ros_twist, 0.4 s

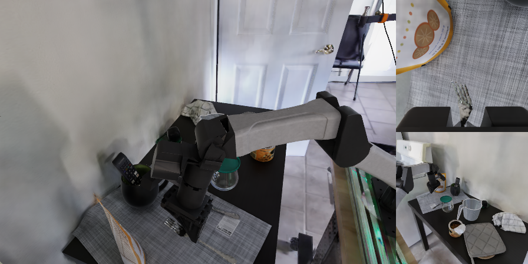R 447 298 74, 23 24 -94, -1 -97 -25, 7. Camera 317 551 558, 34 -75 -57, -92 -39 -3

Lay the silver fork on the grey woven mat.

twist: {linear: {x: -0.002, y: 0.008, z: -0.072}, angular: {x: -0.01, y: 0.12, z: 0.02}}
gripper: {position: 0.001}
